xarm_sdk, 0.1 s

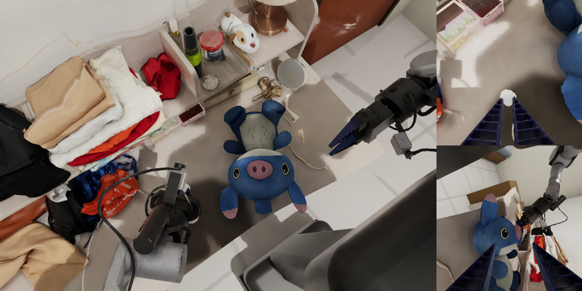R 198 -131 192, -9 96 -26, 23 28 93, 59. L 339 227 85, 46 -45 -77, -72 -70 -2, 16. Camera 172 228 854, 27 -18 -94, -55 -83 0
right.set_servo_cartesian([198.3, -131.3, 192.5, 105.9, -14.4, -178.7])
right.set_gripper_position(487)
left.set_servo_cartesian([339.5, 227.1, 85.0, -178.7, -40.0, -46.6])
left.set_gripper_position(129)

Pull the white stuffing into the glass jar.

right.set_servo_cartesian([198.4, -131.3, 192.5, 105.9, -14.3, -178.8])
right.set_gripper_position(493)
left.set_servo_cartesian([306.1, 243.8, 84.0, -178.9, -41.1, -45.4])
left.set_gripper_position(0)
